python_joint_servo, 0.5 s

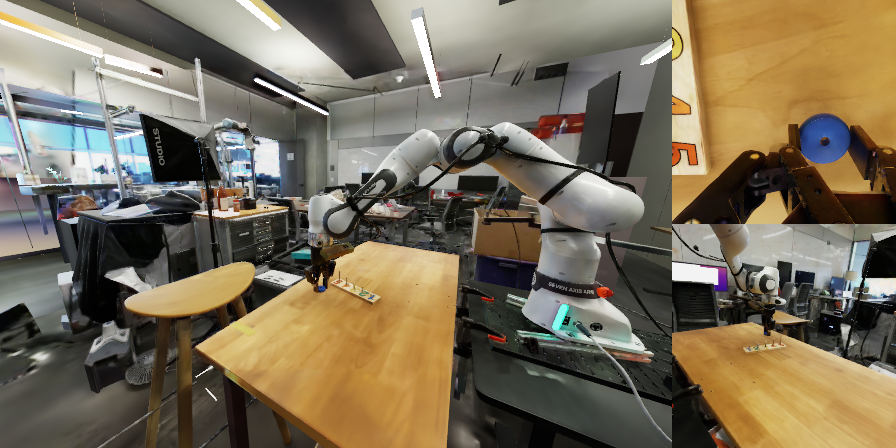R joints 11 49 6 -85 -4 134 32, 688 194 42, -1 2 -100, 24 97 2, 38. Camera 253 811 442, 50 -84 -20, -86 -52 1
arm.servo_j([0.184, 0.862, 0.104, -1.477, -0.077, 2.344, 0.551])
arm.gripper.move(0.038)

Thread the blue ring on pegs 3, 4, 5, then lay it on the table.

arm.servo_j([0.216, 0.933, 0.067, -1.428, -0.108, 2.390, 0.597])
arm.gripper.move(0.000)
